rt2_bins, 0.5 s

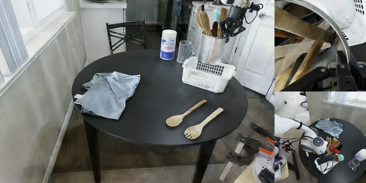R 542 -295 299, 9 -1 -100, -99 -4 -9, 5. Camera 70 654 607, 65 -51 -56, -60 -80 2

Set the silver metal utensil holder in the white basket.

0 129 116 126 128 128 128 255
